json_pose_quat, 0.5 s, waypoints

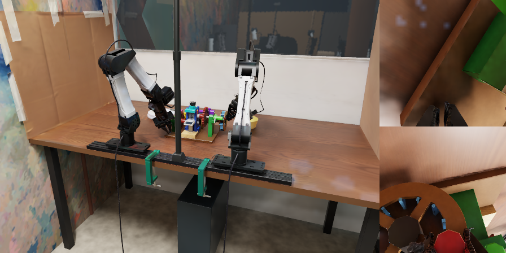R 343 -132 104, -21 49 -85, -97 -3 22, 18. L 235 154 31, 36 -16 -92, 55 -76 35, 9. Camera -982 -405 575, 88 32 -36, 34 -94 0
{"right": {"position": [0.343, -0.132, 0.104], "rotation": [0.101, -0.668, 0.691, 0.258], "gripper": 0.018}, "left": {"position": [0.235, 0.154, 0.031], "rotation": [0.137, 0.927, 0.316, 0.148], "gripper": 0.009}}

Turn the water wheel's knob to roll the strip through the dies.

{"right": {"position": [0.321, -0.144, 0.057], "rotation": [0.123, -0.695, 0.682, 0.194], "gripper": 0.000}, "left": {"position": [0.228, 0.159, 0.021], "rotation": [0.123, 0.931, 0.317, 0.135], "gripper": 0.008}}
